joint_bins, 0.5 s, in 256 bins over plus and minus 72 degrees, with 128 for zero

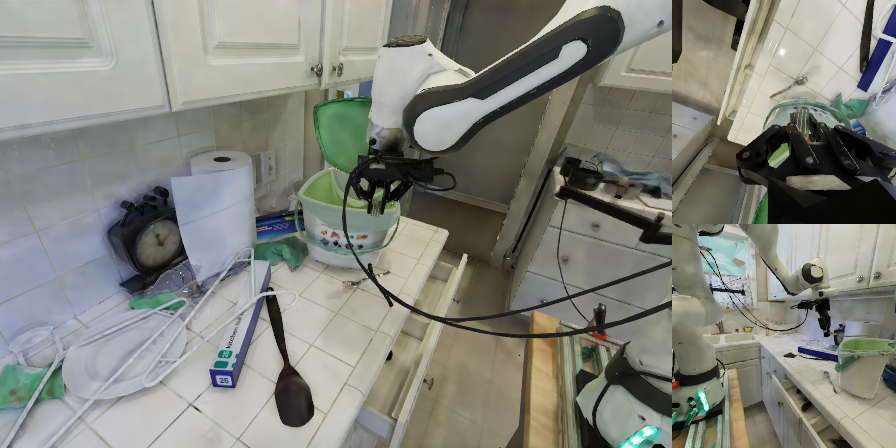R joints -31 -2 28 -129 -16 133 69, 543 -69 249, 9 -20 -98, 87 49 -2, 26. Camera 313 559 586, 40 -77 -50, -86 -50 7

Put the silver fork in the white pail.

127 129 122 128 138 134 79 0
